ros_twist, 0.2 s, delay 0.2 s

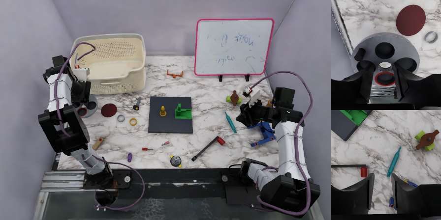R 233 -283 175, 57 48 -67, 64 -77 0, 34. L 321 423 145, 28 -1 -96, -6 -100 0, 39. Camera -168 55 940, 49 -1 -87, -1 -100 1

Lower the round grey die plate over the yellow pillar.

right_twist: {linear: {x: 0.000, y: 0.000, z: 0.000}, angular: {x: 0.00, y: 0.00, z: 0.00}}
right_gripper: {position: 0.034}
left_twist: {linear: {x: 0.052, y: -0.100, z: 0.010}, angular: {x: -0.01, y: -0.01, z: -0.14}}
left_gripper: {position: 0.000}
